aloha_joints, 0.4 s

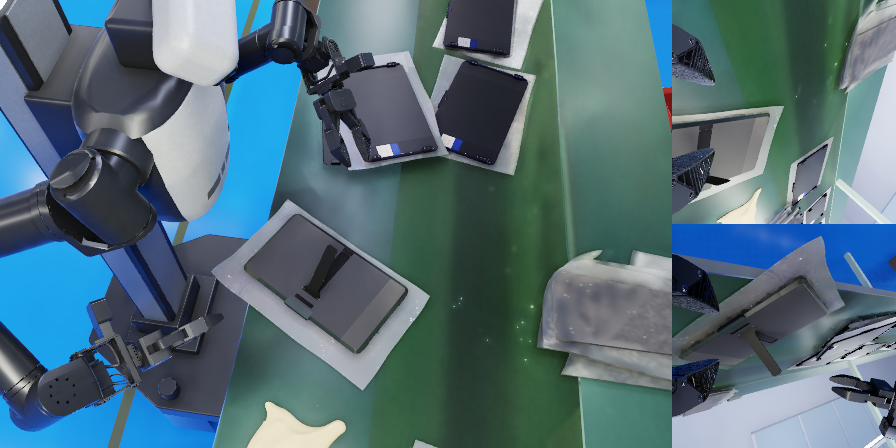R joints 65 -14 -38 -111 71 -71 -18, 97 -231 120, 66 68 -32, 48 -6 87, 45. L joints 18 15 21 -146 17 82 -53, 334 164 176, 47 -71 -52, -52 -70 48, 61. Camera 404 -660 1242, -7 52 -85, 99 14 0
[0.308, 0.254, 0.369, -2.542, 0.292, 1.426, -0.930, 0.66, 1.136, -0.241, -0.655, -1.929, 1.236, -1.247, -0.306, 0.48]

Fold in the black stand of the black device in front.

[0.300, 0.257, 0.336, -2.527, 0.374, 1.432, -0.860, 0.59, 1.203, -0.266, -0.600, -1.996, 1.453, -1.152, -0.513, 0.42]
